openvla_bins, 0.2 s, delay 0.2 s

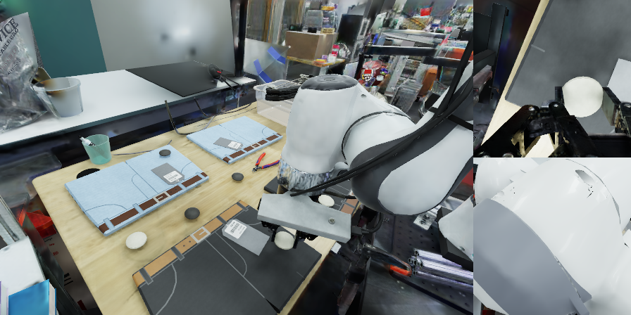R 106 179 504, -5 82 56, -95 -22 23, 43. Camera 481, 7 -83 -56

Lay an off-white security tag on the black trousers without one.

129 132 131 128 128 127 7
